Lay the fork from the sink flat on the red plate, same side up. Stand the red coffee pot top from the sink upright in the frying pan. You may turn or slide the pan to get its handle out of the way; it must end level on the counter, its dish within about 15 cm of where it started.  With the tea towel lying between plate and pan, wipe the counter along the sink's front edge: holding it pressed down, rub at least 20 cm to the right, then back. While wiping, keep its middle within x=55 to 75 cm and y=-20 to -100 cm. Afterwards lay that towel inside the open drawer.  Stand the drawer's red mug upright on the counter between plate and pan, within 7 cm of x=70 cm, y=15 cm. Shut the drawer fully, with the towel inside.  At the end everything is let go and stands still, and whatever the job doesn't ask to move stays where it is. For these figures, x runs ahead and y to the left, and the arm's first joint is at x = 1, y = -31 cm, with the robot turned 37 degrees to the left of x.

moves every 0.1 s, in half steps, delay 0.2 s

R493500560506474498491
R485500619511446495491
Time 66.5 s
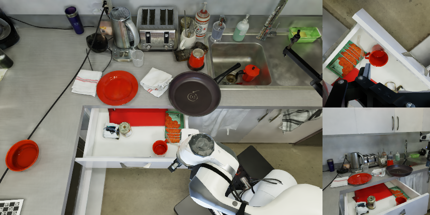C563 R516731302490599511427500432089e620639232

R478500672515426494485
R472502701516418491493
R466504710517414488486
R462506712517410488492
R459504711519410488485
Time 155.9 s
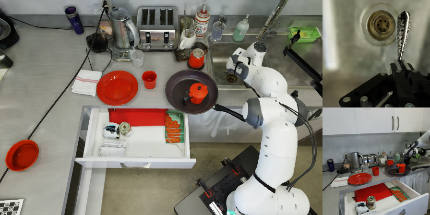C563 R616780457497597526507526404006e601675331

R362354415507492501494
R360356421507492501494
R359358423507492501494
R360356427508492503494
R360364427508492503494
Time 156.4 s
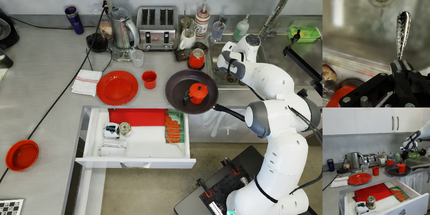C563 R589756445493596528514529405006e592654317

R360372427508490503494
R352400424508490503494
R345426422508490503494
R338452421510490502494
R333468425512490503494
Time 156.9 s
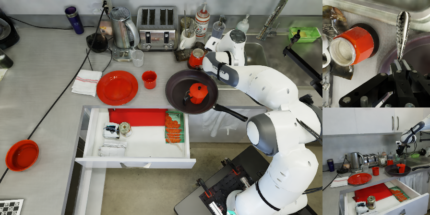C563 R558738435488594533522534409006e586644303

R332476428514490503494
R331478430514490503494
R332476432515492505494
R334472436513492505494
R333472439513492505494
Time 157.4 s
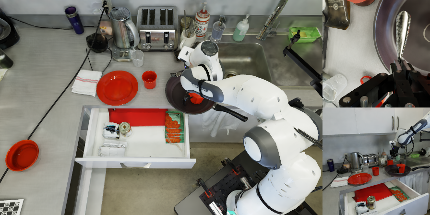C563 R523737421484591537530540414006e580641297

R332472443513490505494
R332486463515492505494
R327502482513492505494
R323528514513494505494
R320546542513496505494
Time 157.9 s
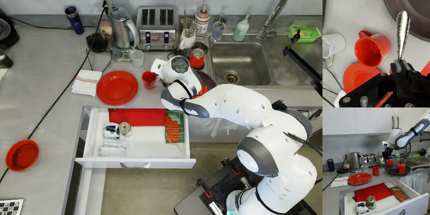C563 R490737407478589541537546419006e571643296

R318560562512496503494
R314566573512496503494e387636583
R309564577514496503494
R309564577514498503494
R333564571512500503494
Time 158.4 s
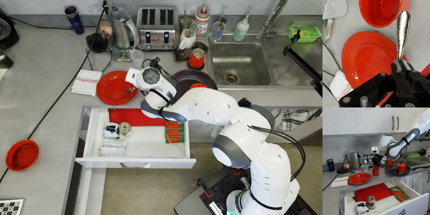C563 R459750409474586544541551424006e556659304

R357564567510500502494
R397566564510502502494
R424566563510504502494
R453538553507504501494
R470508541507504501494
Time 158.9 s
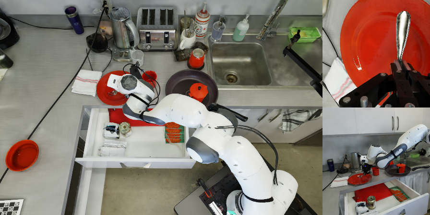C563 R436767415472585545543553426006e542683312

R478482529507504501494
R483468522506504499494
R489466515
R490470513
R491476510
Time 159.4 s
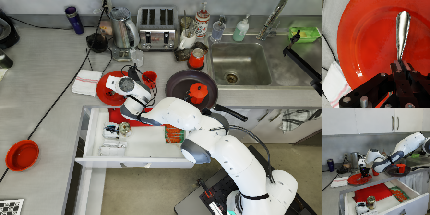C563 R433771419473584546542554427006e539694314

R495486509
R498496505
R500502504
R501502502
R503502501
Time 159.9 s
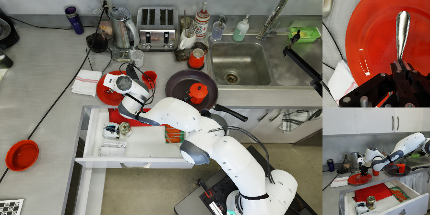C563 R432768420473583548541555428006e538696314

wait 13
R502506499
R502516499
R502526499
R502532499
R501538502
R498540505
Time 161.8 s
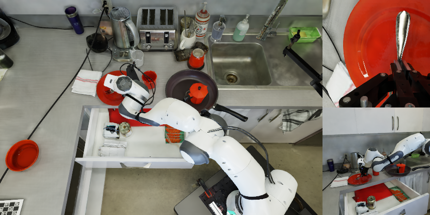C563 R433770420474584548541554427006e538697314

R496532506
R494522507
R494514507
R492508508
R493506509
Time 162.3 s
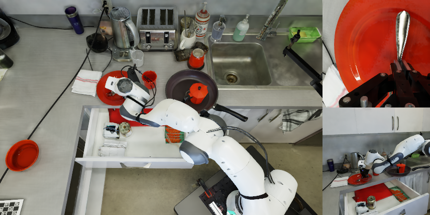C563 R433775419475584547541554427006e538698314

R494508507
R494506507
R496504506
R497500503
R497498503
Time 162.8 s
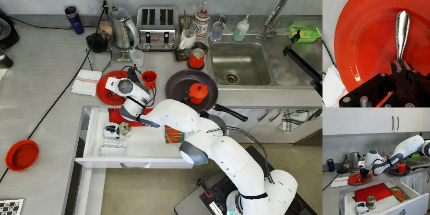C563 R433776420474584548541555427006e538699315

hold
hold
hold
hold
R503502497
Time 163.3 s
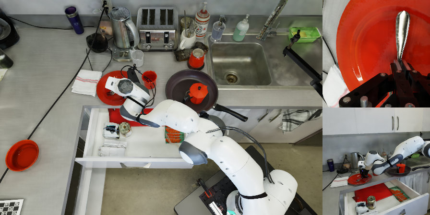C563 R432775421473583549541556428006e538701315

hold
hold
hold
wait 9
R502496499498500501521
R502496499498500501521
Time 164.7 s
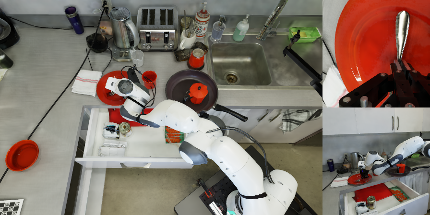C563 R432776420473583549541555427006e538701315

R502496499498500501520
R501496497498498501511
hold
hold
hold
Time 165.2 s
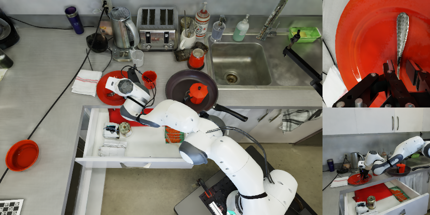C563 R432775421473583549541555427027e538700315

hold
hold
hold
hold
hold
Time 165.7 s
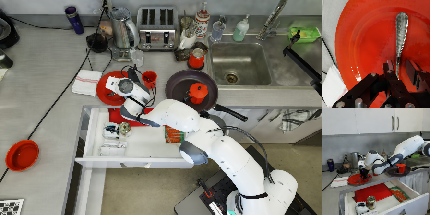C563 R433775420473584548541555427027e538700315

hold
hold
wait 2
R503466492
R509434481
R523412451509494492500
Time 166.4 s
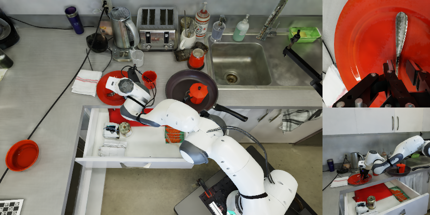C563 R433775420473584548541555427027e538696314

R536404422514490483500
R555416374529480466490
R573430341537474454490
R588450315541472448487
R609480297539472442494
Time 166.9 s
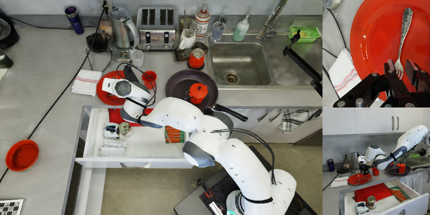C563 R432756409474578557555560442017e539677304

R618518293533474445492
R616534297530478448500
R594532308526482454500
R571522315527484460500
R553516323528486464500
